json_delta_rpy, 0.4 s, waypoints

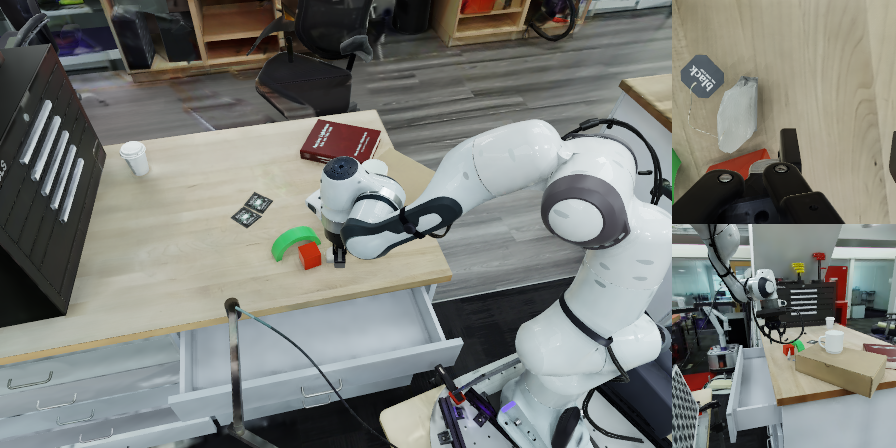R 475 298 109, 10 -4 -99, -92 37 -11, 46. Camera -189 577 1057, 61 -25 -75, -38 -93 0

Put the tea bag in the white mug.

{"arm": {"position": {"x": 64.4, "y": -17.1, "z": -23.4}, "rotation": {"roll": 2.5, "pitch": 6.0, "yaw": -1.8}}}
